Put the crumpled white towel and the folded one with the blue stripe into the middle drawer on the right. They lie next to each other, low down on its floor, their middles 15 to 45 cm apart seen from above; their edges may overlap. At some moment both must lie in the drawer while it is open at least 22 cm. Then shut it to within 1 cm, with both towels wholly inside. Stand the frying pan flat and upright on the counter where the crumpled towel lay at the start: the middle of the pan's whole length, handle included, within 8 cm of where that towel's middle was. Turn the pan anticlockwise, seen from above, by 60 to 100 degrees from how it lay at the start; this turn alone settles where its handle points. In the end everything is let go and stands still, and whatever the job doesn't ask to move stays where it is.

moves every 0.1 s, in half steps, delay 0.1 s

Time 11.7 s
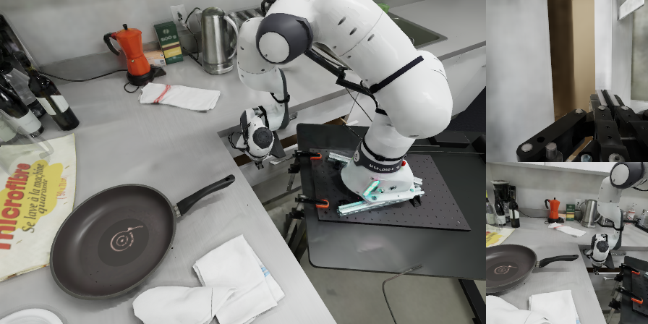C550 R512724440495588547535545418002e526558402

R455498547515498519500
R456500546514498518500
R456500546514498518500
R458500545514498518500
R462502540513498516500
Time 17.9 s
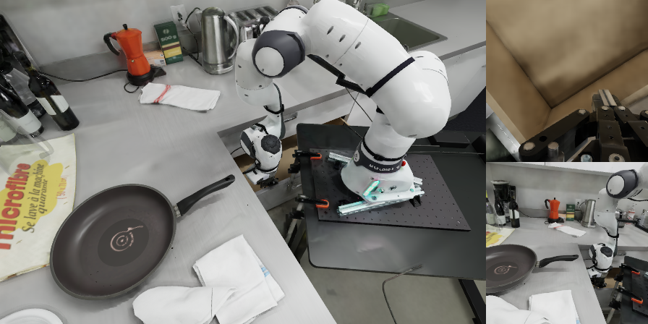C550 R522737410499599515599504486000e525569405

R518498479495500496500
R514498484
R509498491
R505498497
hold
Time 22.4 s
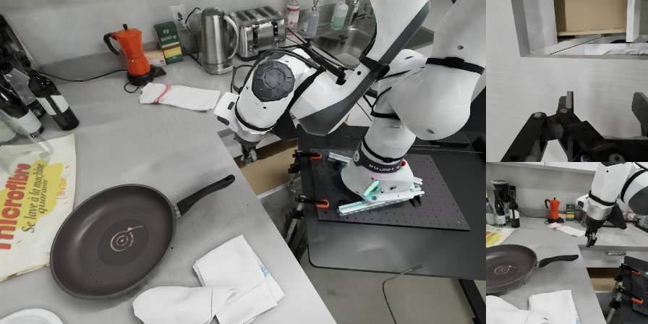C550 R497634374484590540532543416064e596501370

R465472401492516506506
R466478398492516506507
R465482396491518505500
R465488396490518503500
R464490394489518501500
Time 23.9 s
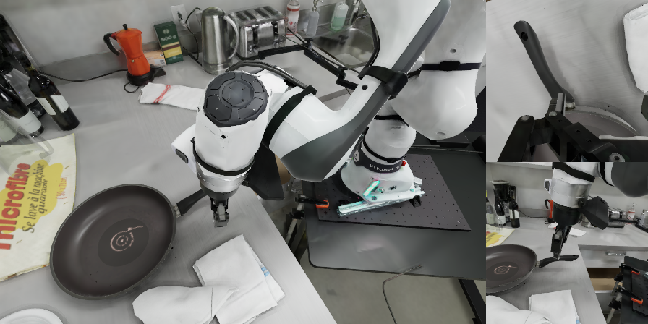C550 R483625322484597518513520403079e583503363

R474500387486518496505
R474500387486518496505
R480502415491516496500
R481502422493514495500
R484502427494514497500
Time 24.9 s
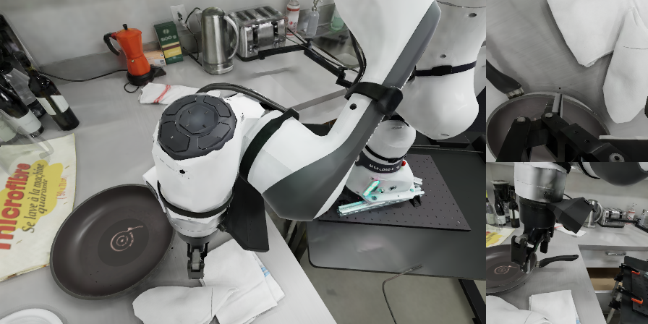C550 R477623298486599506504506400084e572506359

R494504455498510496500
R495504457498510496500
R496504459498510496500
R497504461498510496500
R498504462500510496500
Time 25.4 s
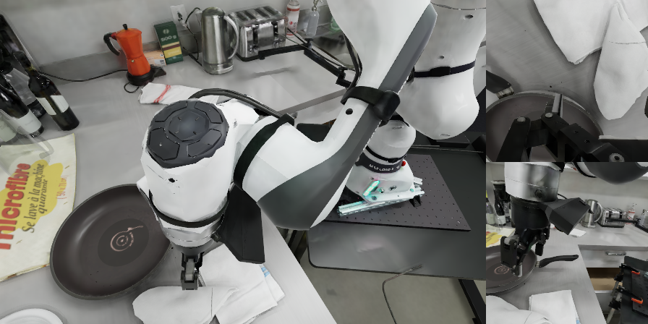C550 R476623293487599504503504400084e569507358

R498504467500510496500
R501504472501510497500
R501504477501508497500
R503504480503508496500
R503504480503508496500
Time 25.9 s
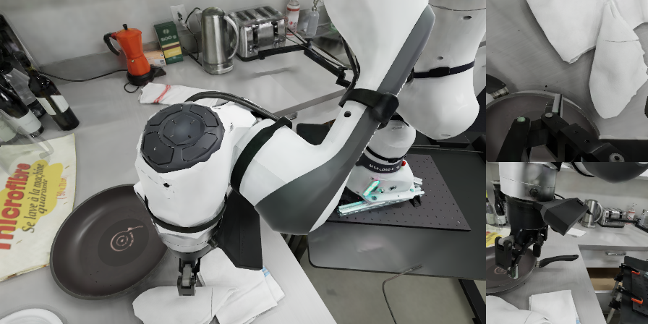C550 R475623291487599503501503400084e568508357

R503504480503508496500
R501504481501506497500
R499504489
R496504497
R496502502
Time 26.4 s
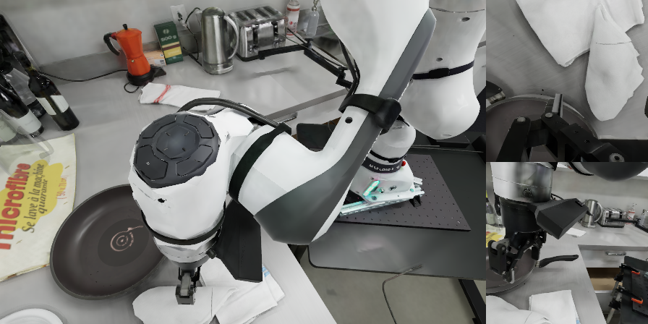C550 R476624288489599503498503400084e567509356

R497500504
R498498505
R498498505
R498498505
R500498504
R500498504
R500498504
R500498504
R490522494502500499500
R478546484500500496500
R468570474499502494500
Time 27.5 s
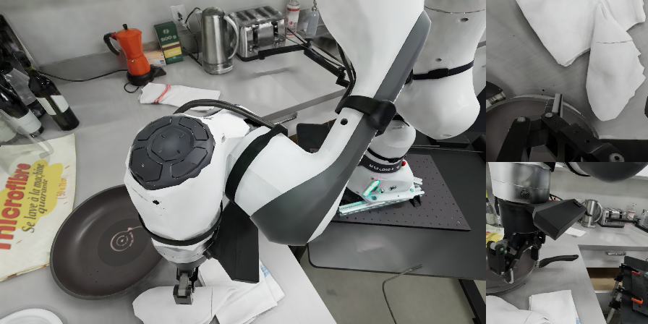C550 R475625289489599504498503400084e565510356

R457588466496502493500
R449596459496504493500
R446596454494504494500
R442596451494504494500
R444594450493504495500
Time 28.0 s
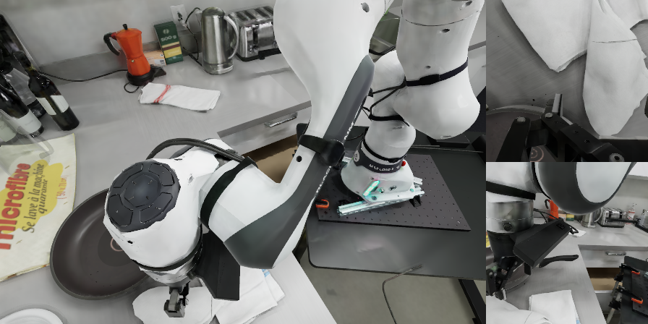C550 R470638286495600504497504400084e554517352

R444594450493504495500
R445594452493504495500
R450592456494504497500
R455590463495504498500e446576463
R465588469e457566466
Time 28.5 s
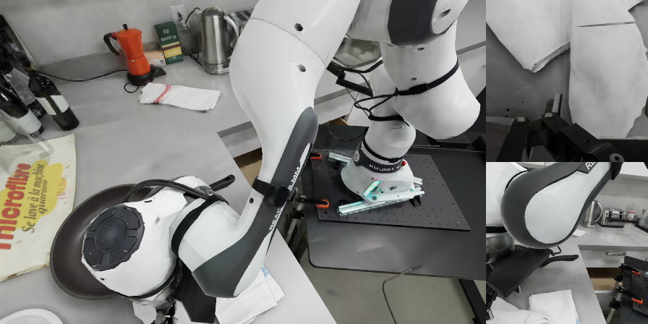C550 R464654280500600502495502400084e542529348

R474584473
R483580477
R485578481
R485556485
R486536487
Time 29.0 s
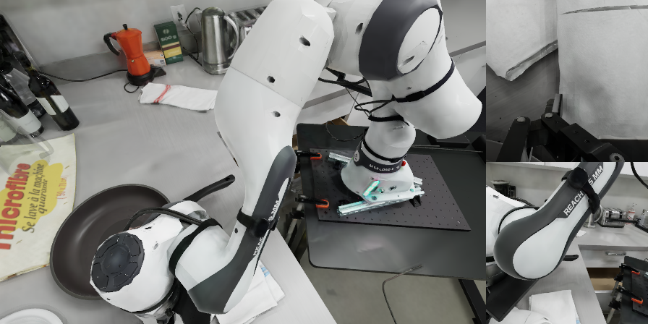C550 R462668278502600502495502400084e536538343

R486518487
R488512490
R490512490497502504460
R491512491497502504460
R492514493499502503460
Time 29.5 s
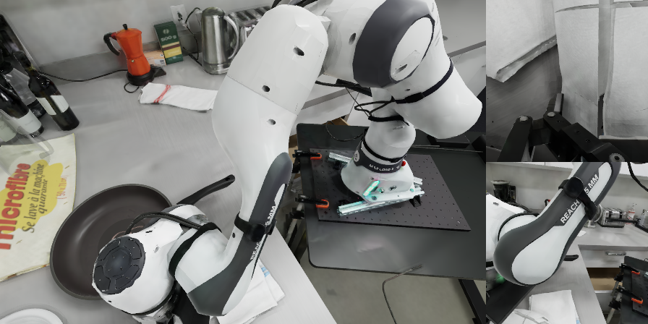C550 R460669277501600501495501400077e535539343

R498520501500500500460
R508528507501500497460
R512534514503500496460
R515538519502502495460
R517542523502502495460
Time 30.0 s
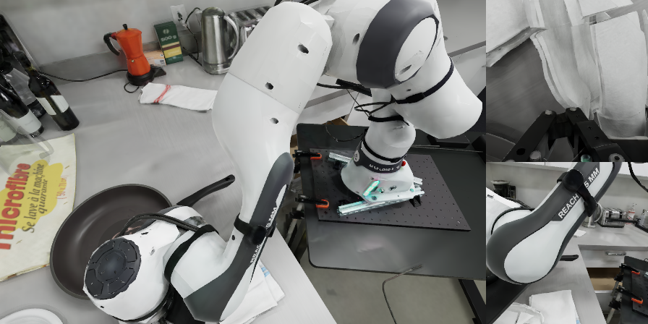C550 R458666274498600499495499400049e536539342

R517542523503502494460
R518542525503502494460
R518542525503502494490
R518542525503502494490
R518542525503502494490
R518542525503502494490
R519512528503502494490
R521482534503502494490
R524452541503502494490
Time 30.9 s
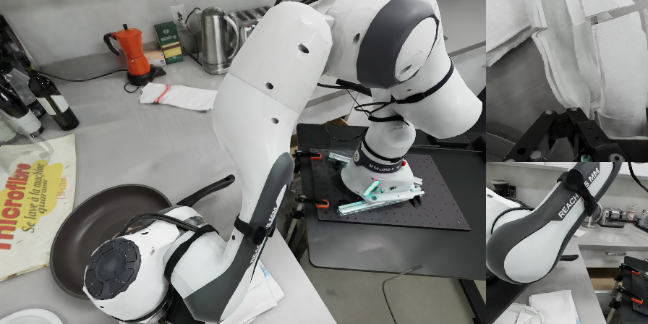C550 R458666274497600499495499400048e536539342

R531422549503502494490
R540402558502500495460
R551392561501500493461
R562400569499498494461
R568412573498498492462
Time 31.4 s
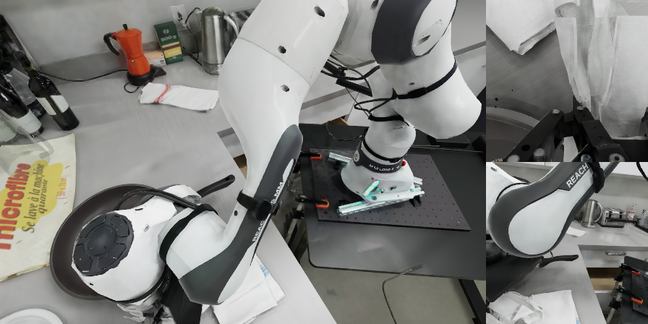C550 R457654280497600501493501400038e540532346

R572428580498496492490
R574438583498496492490
R575442585498496492490
R575444585499496494490
R574444583497496495490
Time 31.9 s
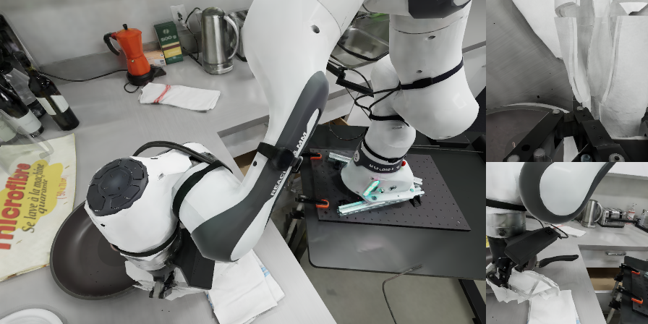C550 R463643292498600502492501400038e549520353

R573444581497496495490
R572444580497494495490
R570444581495494496490
R559458559496496497490
R557460556496496497490
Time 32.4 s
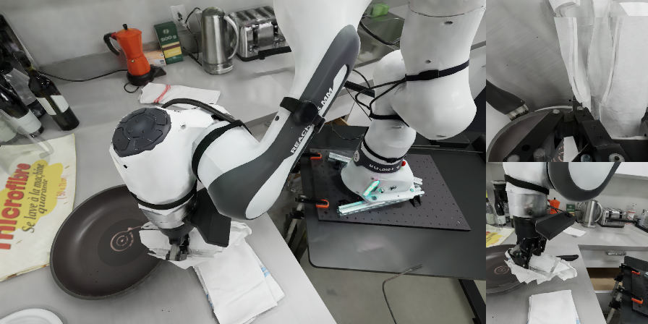C550 R470635306498600502493501400038e559512359

R556466550498496496490
R552468547495496496490
R547474536495496496490
R543474534498496496490
R541478530498496496490
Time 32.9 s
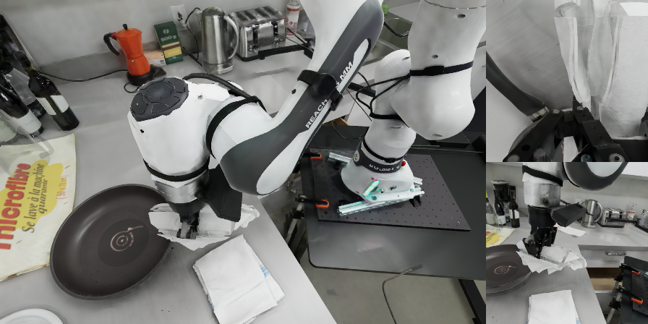C550 R474630313498600501492501400038e567508362

R540478529498496496490
R538480529497496495490
R537480528497496495490
R537480528497496495490
R536482526497496495490
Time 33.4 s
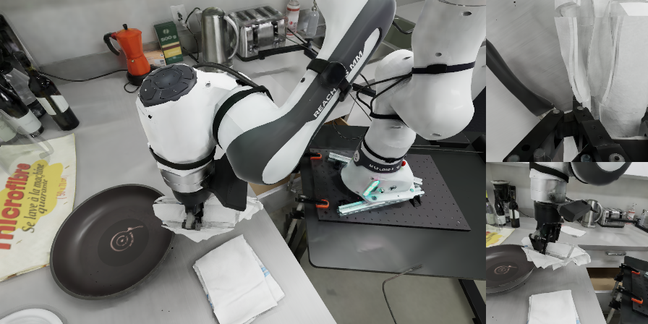C550 R476628316498600502493501400038e571506363

R535484522497496495490
R530486518498496496490
R528490515498496496490
R527492513498496496490
R526492511497496495490
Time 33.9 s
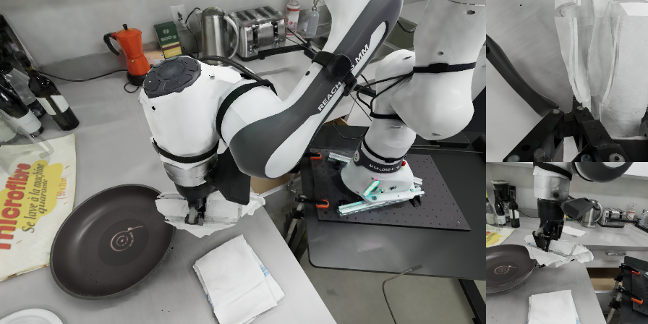C550 R477627318498600502493502400038e573505363

R524492512495496496490
R521492509
R515492508
R510496502
R505498497
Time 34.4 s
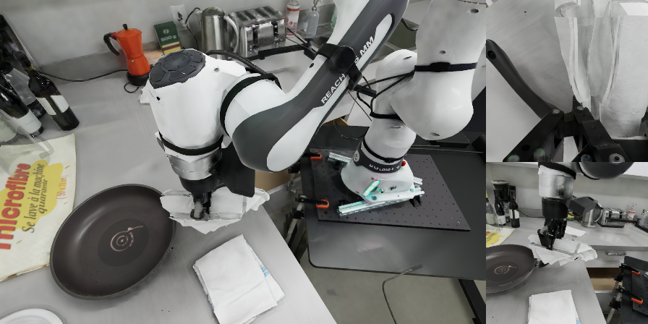C550 R480626320500600500494500400038e576504364

R500502496
R498502496
R497502499
R496502500
R495502498
R496502497
R496502497
R496502497
R496502497
R507500526504498500490
R516498555507496501490
R522498572509496500490
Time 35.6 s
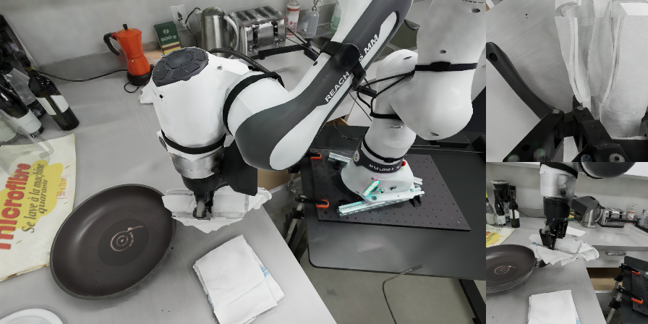C550 R481626321500600500495500400038e577504364

R530492591512496501490
R536488601514494501490
R539484608515492503490
R534484590516494505490
R535486592516494505490
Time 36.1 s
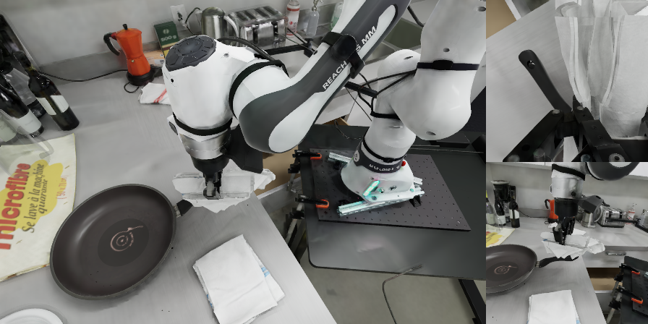C550 R485626335502600504497504400038e582503366

R536488594516492505490
R539490604517492502490
R533490589515494503490
R534492590515492503490
R535492592515492503490
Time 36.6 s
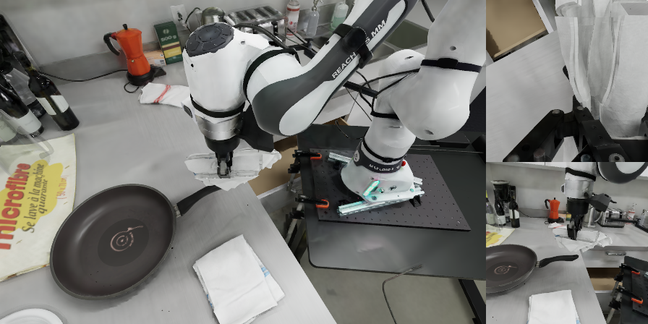C550 R490626349502599511500511401038e590501367

R537494600515492503490
R530492586514492504490
R531494588514492504490
R532496590515490503490
R534498598515490503490
